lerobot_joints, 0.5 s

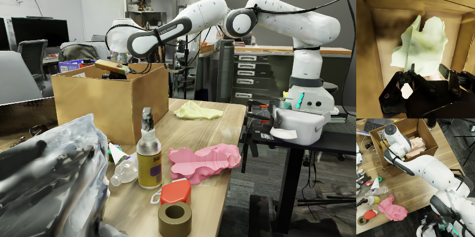R joints 18 71 0 -42 -5 123 107, 807 255 143, 18 1 -98, 98 5 18, 63. Camera 204 1222 456, 28 -89 -35, -95 -30 0
{"j1.pos": 18.1, "j2.pos": 71.4, "j3.pos": 0.0, "j4.pos": -41.7, "j5.pos": -5.1, "j6.pos": 122.9, "j7.pos": 106.8, "grip.pos": 77}

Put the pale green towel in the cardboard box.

{"j1.pos": 18.3, "j2.pos": 52.1, "j3.pos": 0.0, "j4.pos": -62.3, "j5.pos": -5.5, "j6.pos": 125.7, "j7.pos": 107.3, "grip.pos": 100}
